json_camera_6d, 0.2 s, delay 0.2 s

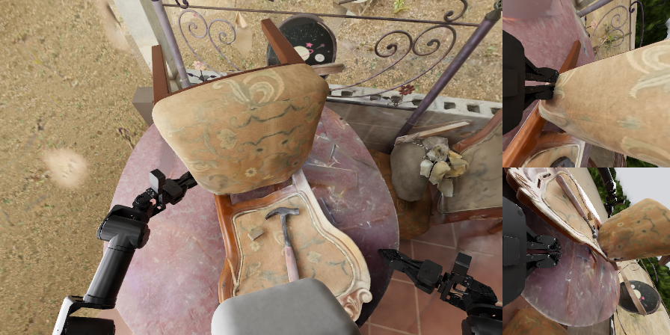R 454 296 811, -67 -28 69, 73 -42 53, 0. L -207 25 933, 61 -45 65, 77 55 -33, 0. Camera 960, -6 -47 -88
{"right": {"position": [0.454, 0.296, 0.811], "rotation": [-0.140, -0.860, -0.491, 0.732, -0.424, 0.534], "gripper": 0.000}, "left": {"position": [-0.207, 0.025, 0.933], "rotation": [0.209, -0.704, -0.679, 0.767, 0.548, -0.333], "gripper": 0.000}}

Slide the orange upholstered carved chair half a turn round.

{"right": {"position": [0.456, 0.290, 0.818], "rotation": [-0.181, -0.841, -0.509, 0.725, -0.464, 0.509], "gripper": 0.000}, "left": {"position": [-0.175, 0.011, 0.931], "rotation": [0.197, -0.690, -0.696, 0.737, 0.573, -0.359], "gripper": 0.000}}
